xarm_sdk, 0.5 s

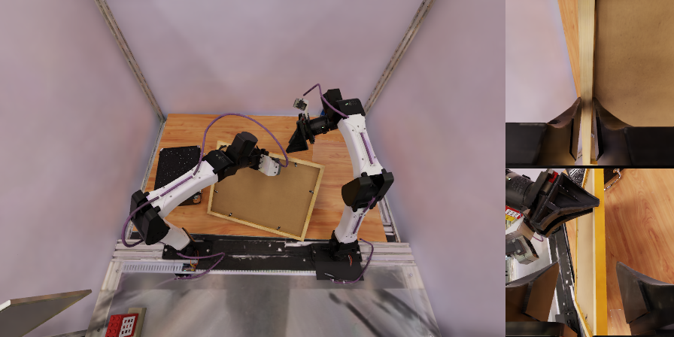R 322 -105 310, -2 90 -44, 82 -23 -52, 79. L 329 21 252, 57 -53 -62, -64 19 -75, 15. Camera -167 14 959, 51 2 -86, 1 -100 -2
right.set_servo_cartesian([321.9, -104.5, 309.7, -130.3, -47.4, 33.2])
right.set_gripper_position(733)
left.set_servo_cartesian([328.8, 20.8, 252.0, -129.9, -13.6, -121.8])
left.set_gripper_position(136)

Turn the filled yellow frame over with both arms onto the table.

right.set_servo_cartesian([322.9, -104.4, 312.5, -130.8, -48.1, 33.7])
right.set_gripper_position(741)
left.set_servo_cartesian([328.3, 19.2, 291.2, -120.5, -11.2, -124.8])
left.set_gripper_position(0)
